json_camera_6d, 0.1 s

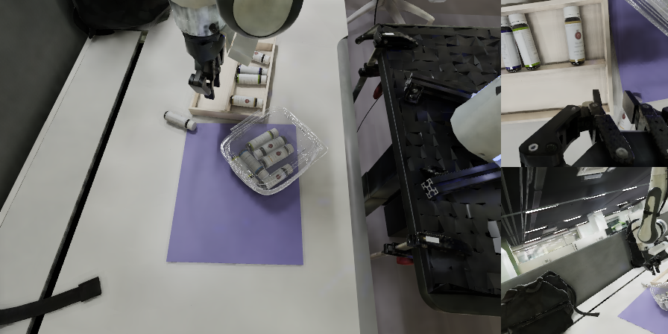R -83 -172 616, -1 42 91, -27 87 -41, 33. Camera 566, 0 -45 -89
{"arm": {"position": [-0.083, -0.172, 0.616], "rotation": [0.962, 0.254, -0.103, -0.274, 0.871, -0.407], "gripper": 0.033}}

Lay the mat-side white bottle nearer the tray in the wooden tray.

{"arm": {"position": [-0.130, -0.157, 0.616], "rotation": [0.932, 0.320, -0.173, -0.362, 0.852, -0.378], "gripper": 0.032}}
